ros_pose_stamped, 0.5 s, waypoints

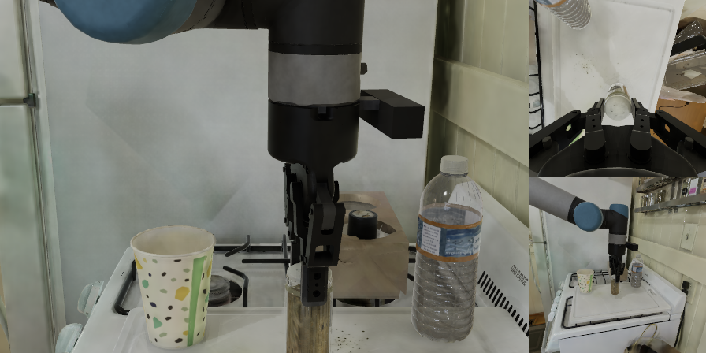R 507 -56 189, -1 1 -100, -9 -100 0, 40. Camera 347 -569 429, 22 94 -27, 97 -23 0
pose: {position: {x: 0.5065, y: -0.0555, z: 0.1887}, orientation: {x: -0.999, y: 0.043, z: 0.006, w: 0.003}}
gripper: {position: 0.0397}

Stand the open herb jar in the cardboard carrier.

pose: {position: {x: 0.5786, y: 0.0917, z: 0.2582}, orientation: {x: -0.999, y: 0.044, z: 0.002, w: 0.001}}
gripper: {position: 0.0000}
